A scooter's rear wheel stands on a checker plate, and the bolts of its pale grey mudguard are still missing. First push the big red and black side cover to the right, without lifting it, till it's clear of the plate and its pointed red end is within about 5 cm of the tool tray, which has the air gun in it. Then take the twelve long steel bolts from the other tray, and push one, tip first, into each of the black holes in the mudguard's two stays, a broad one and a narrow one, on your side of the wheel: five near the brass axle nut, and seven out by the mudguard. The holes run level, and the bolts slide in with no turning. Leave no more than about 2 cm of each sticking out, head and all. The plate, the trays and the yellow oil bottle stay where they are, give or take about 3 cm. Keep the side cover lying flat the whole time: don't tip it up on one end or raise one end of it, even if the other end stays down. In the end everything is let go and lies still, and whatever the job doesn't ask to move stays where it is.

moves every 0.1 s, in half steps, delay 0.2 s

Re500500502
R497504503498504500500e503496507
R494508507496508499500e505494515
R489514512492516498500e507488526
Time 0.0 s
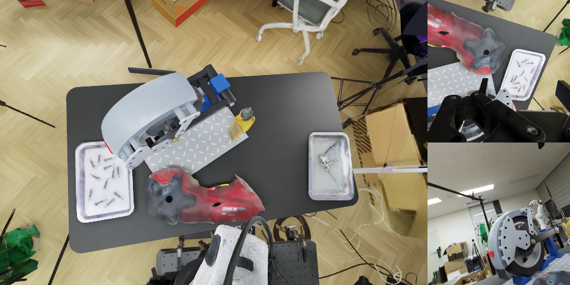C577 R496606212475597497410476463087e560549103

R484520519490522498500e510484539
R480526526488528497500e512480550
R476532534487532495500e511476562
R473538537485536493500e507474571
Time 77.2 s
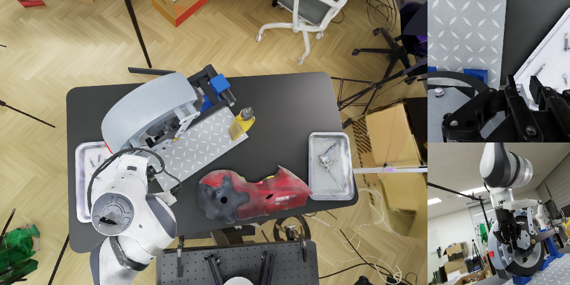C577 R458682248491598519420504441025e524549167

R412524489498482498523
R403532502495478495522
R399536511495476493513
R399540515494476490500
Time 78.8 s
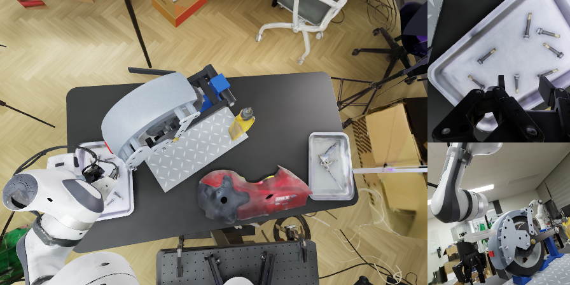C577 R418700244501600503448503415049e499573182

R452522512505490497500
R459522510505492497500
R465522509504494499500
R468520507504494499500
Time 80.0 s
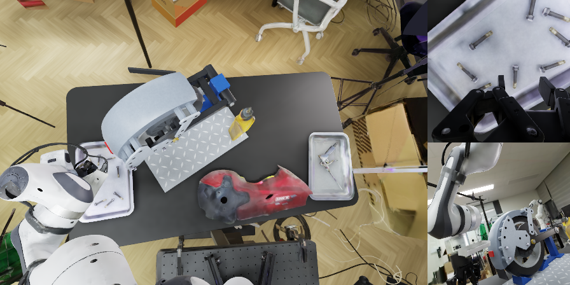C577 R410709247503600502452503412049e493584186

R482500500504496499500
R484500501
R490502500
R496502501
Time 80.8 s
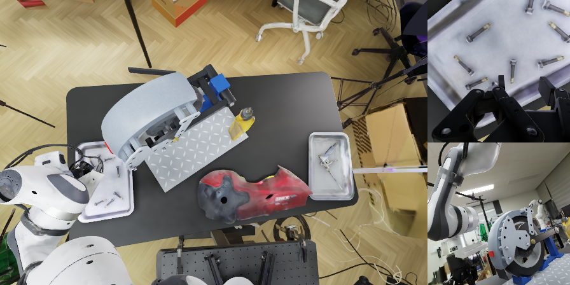C577 R407709247503600504454505411049e492586186

hold
hold
hold
hold
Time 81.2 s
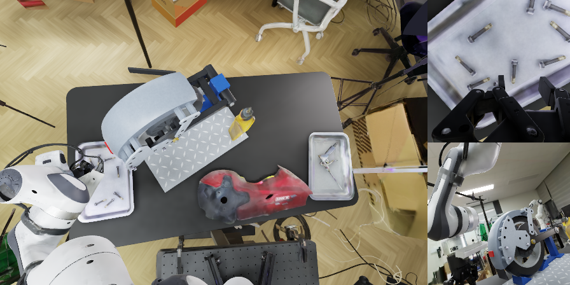C577 R407709247503600504454505412049e492586186

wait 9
R509518496500500500482
R516536493500500500482
R518554492502498500484
R516564493502498500494
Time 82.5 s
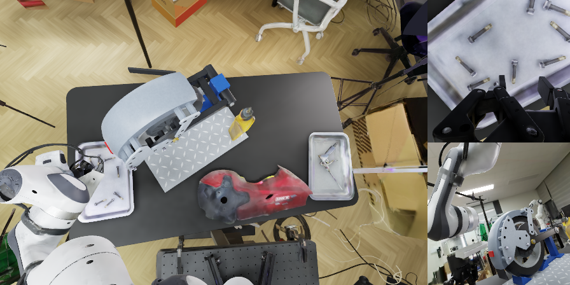C577 R407709247503600504453505412047e492586186

R511560496
R504552499
R500542500
R498534502503500505500
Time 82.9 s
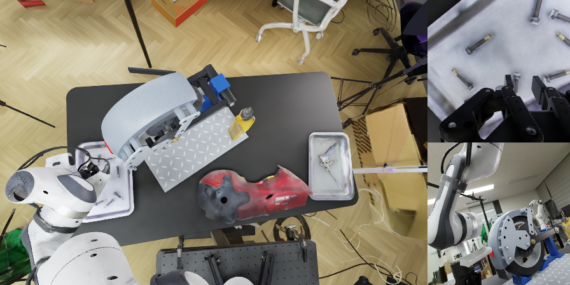C577 R411717246506600503454506411031e491588187

R497528503503500505500
R495522505503500507500
R493522505503500507500
R493522505
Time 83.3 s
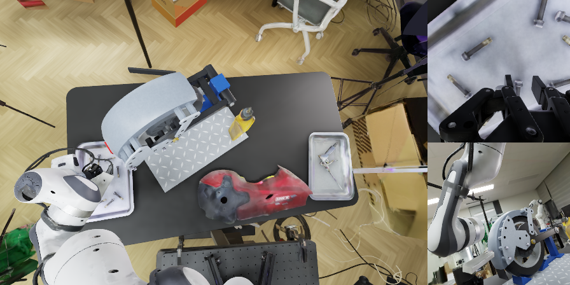C577 R412721246506600504454506411031e490591187

R493520503
R493520503
R493518505
R493516505
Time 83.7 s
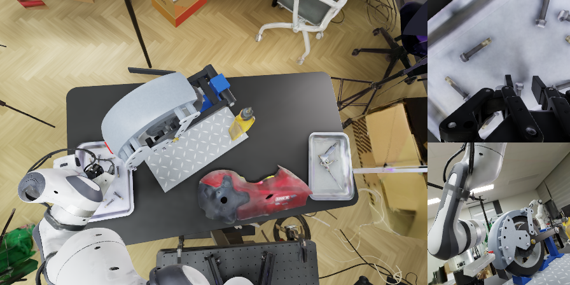C577 R412723246505600504454506411031e490592187

R493512505
R493510505
R492508507
R492508507
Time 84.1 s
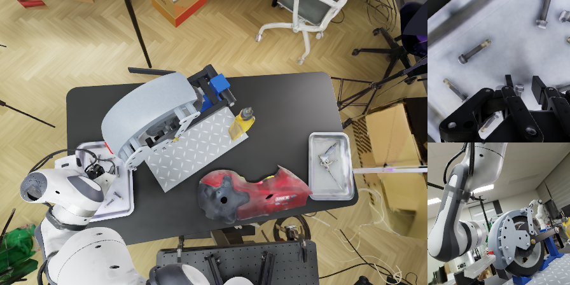C577 R412724245505600504454506411031e489592188

R495508503
R498506502
hold
hold
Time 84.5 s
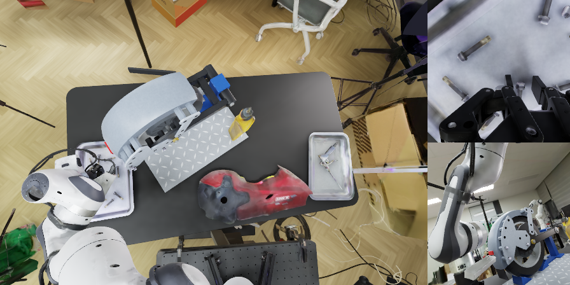C577 R411725246503600505454506411031e489593188

hold
hold
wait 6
R498498498498500500468
R498498498498500500468
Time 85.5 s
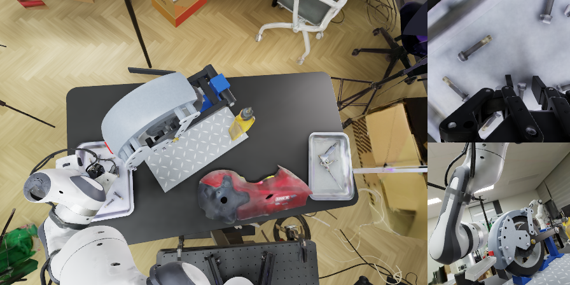C577 R411726247503600505454506411031e489593188

R500498498498500500470
R500498498498500500480
R500498498500500500487
R500498498500500498487
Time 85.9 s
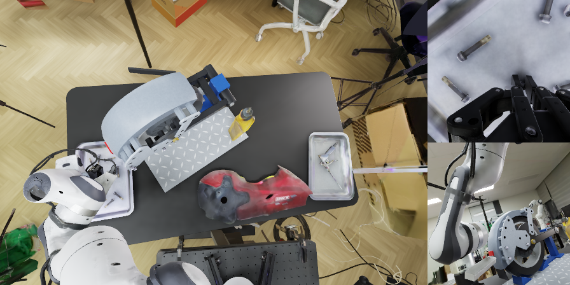C577 R411726246503600505454506411013e489593188

R500498498500500498487
hold
hold
hold
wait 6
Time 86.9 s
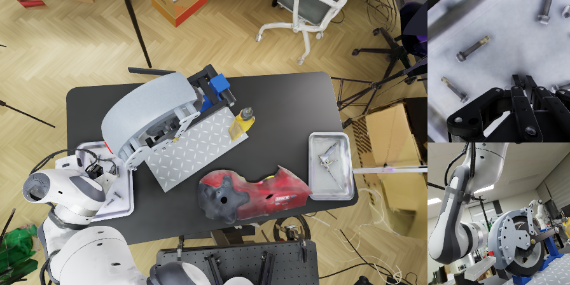C577 R411726246503600504454505411013e489593188

hold
R501500504
hold
R501500504
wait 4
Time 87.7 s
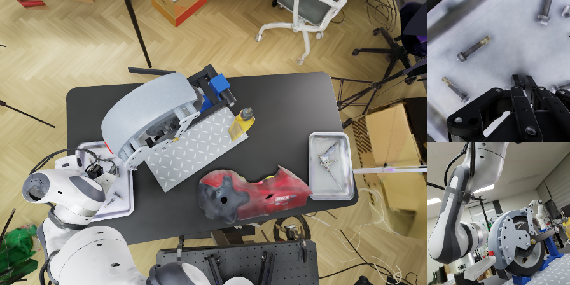C577 R411725246503600505454506411013e489593188

hold
R501472496
R501444494
R511420486498504502490
R524408476497508503490
R550418458495512503490
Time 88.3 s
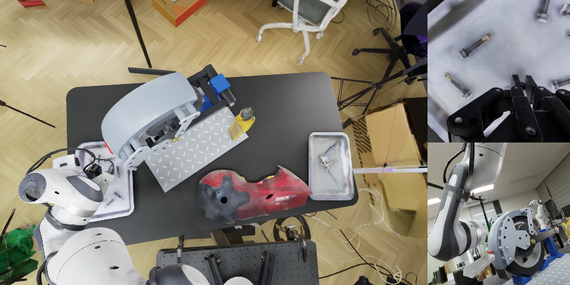C577 R410722247503600505454506411013e490591187

R572434442495516505490
R588450435492518507490
R594458435494520509490
R599458440494520511490
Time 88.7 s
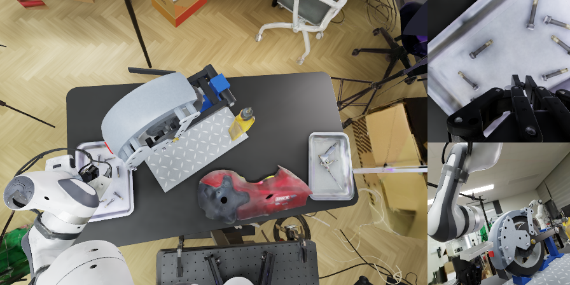C577 R414710244504600505449507414013e494580184

R600458444495520511490
R598454452495520511490
R597450458497520512490
R596450464497520514490
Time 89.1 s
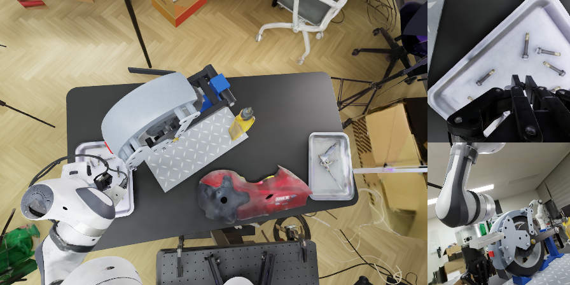C577 R427705238503600503441504419013e501569180

R595448469499520514490
R595450476499520514490
R594450482499518512490
R591450487499518512490
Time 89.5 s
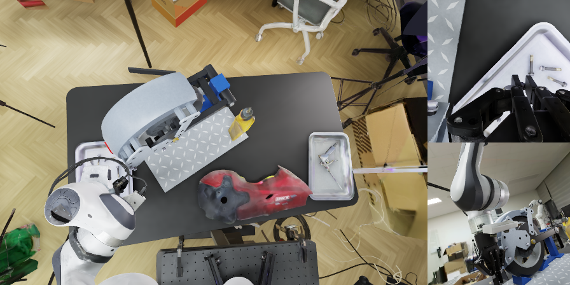C577 R439699236501600502434502425013e509560176

R590448493499516512490
R588450499501516515490
R589450505501514513490
R588450509503514513490
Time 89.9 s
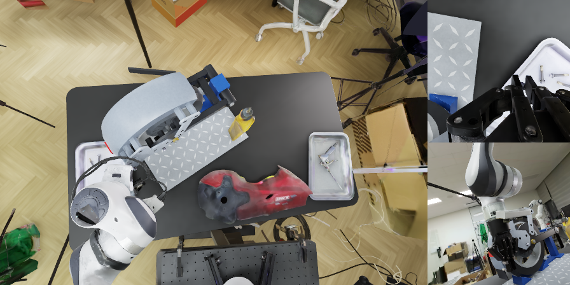C577 R454692236498600501426499433013e519552171

R587452513503514513490
R586452517503514513490
R586452521504512511490
R585454525502508509490
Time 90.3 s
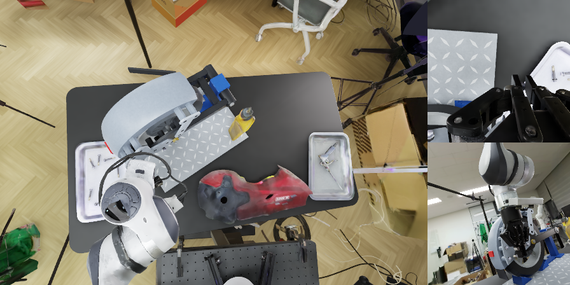C577 R466685239495600501420496441013e527547166

R582454526503504507490
R567458539501500506490
R553462550501498506490
R530474539501496506490
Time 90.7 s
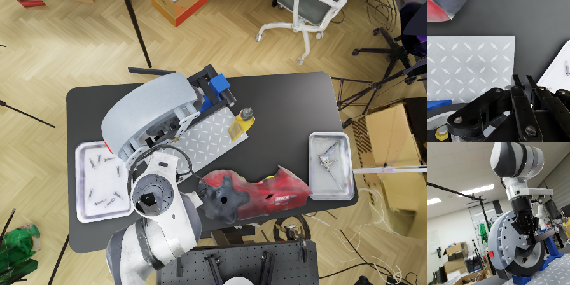C577 R477680243493600502416495446013e533545162

R504482546499496504490
R487490548
R478494553
R480502553
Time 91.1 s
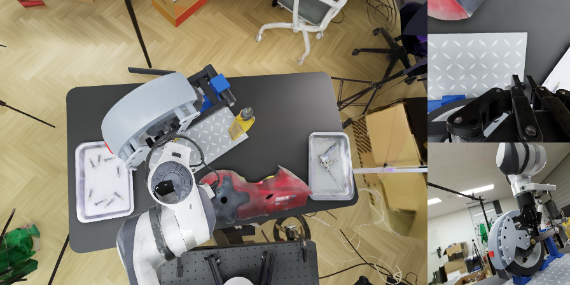C577 R484675249492600503416495446013e536544161

R482510547
R483512541
R482512537
R485510532
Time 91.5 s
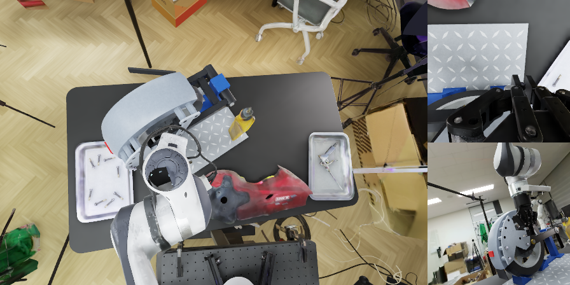C577 R482673255492600503416495446013e534545164

R485508530
R485506530
R486506526
R489508524
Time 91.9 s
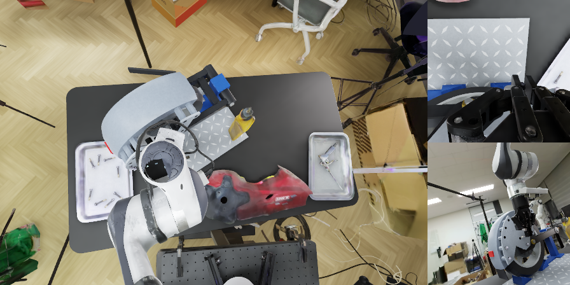C577 R480673258492600503416495446013e532546167

R489508522
R490508518
R492508517
R493508515
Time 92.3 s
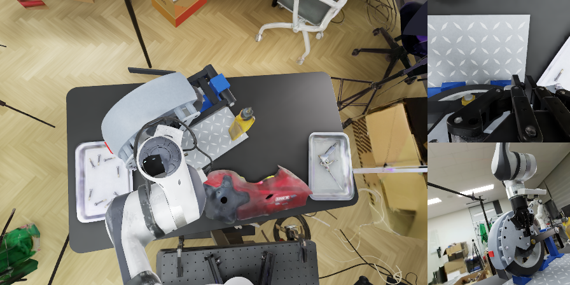C577 R479673260492600503416495446013e532547168

R493508513
R495508513
R495508511
R495506511
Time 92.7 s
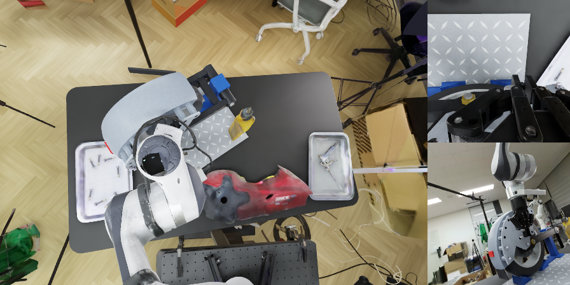C577 R479673260492600503416495446013e531547168

R496504507
R497502505
hold
hold
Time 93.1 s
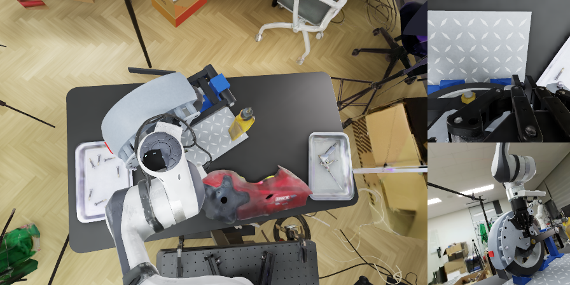C577 R479674262491600502417494445013e531548170

R497498497
R498498498
hold
hold
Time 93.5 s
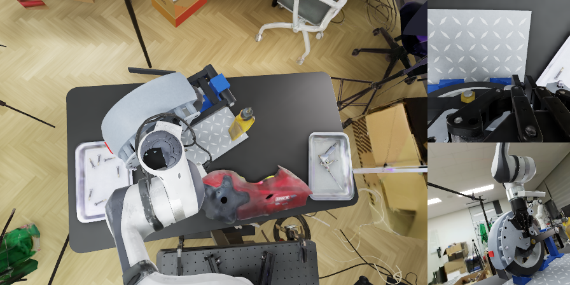C577 R478674262491600502417493445013e531548170

hold
R498498500
R496498501
R495498505
R492498508
R489498514
R486500517
R488500516
R486500517
